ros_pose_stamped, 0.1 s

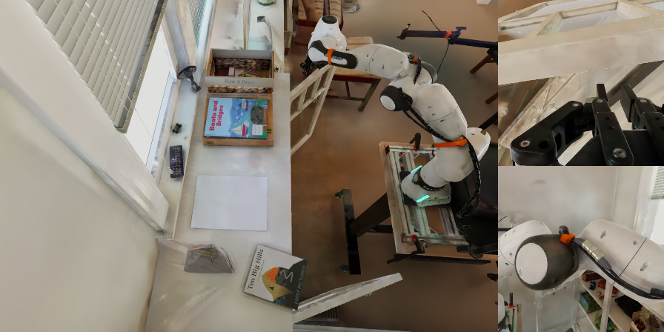R 546 -609 -119, 11 -9 -99, 74 67 3, 20. Camera 763 595 1024, 4 -46 -89, -100 -9 1
pose: {position: {x: 0.5457, y: -0.6087, z: -0.1193}, orientation: {x: 0.404, y: 0.912, z: -0.017, w: 0.070}}
gripper: {position: 0.0202}

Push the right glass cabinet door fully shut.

pose: {position: {x: 0.5372, y: -0.6017, z: -0.1191}, orientation: {x: 0.407, y: 0.911, z: -0.019, w: 0.064}}
gripper: {position: 0.0004}
